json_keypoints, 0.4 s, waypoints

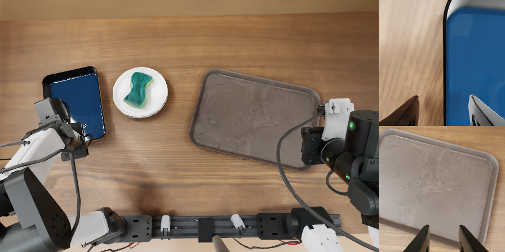R 216 -241 244, 63 2 -78, 3 -100 0, 26. L 252 392 35, 15 24 -96, 96 21 20, 44. Camera 62 33 790, 30 1 -95, -2 -100 -1
{"right": {"points": [140.3, -243.3, 337.3, 215.3, -218.3, 244.2, 216.6, -264.3, 244.3]}, "left": {"points": [234.3, 363.1, 150.5, 282.7, 398.8, 41.8, 221.1, 385.3, 29.0]}}

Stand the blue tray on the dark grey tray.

{"right": {"points": [140.4, -243.0, 337.5, 215.5, -217.7, 244.4, 216.8, -264.5, 244.4]}, "left": {"points": [234.9, 363.7, 150.1, 262.0, 393.8, 36.6, 242.8, 389.6, 32.7]}}
